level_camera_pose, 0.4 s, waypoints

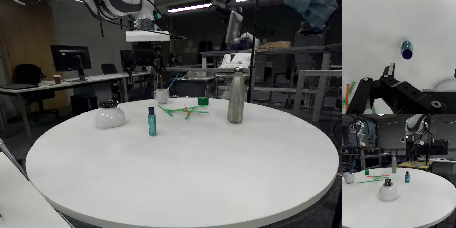R -101 89 712, 0 100 -1, -97 -1 -22, 87. Camera 300, -1 28 96, 100 3 0
R475522428500600499403499478087

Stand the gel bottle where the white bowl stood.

R475522428500600500403500478088
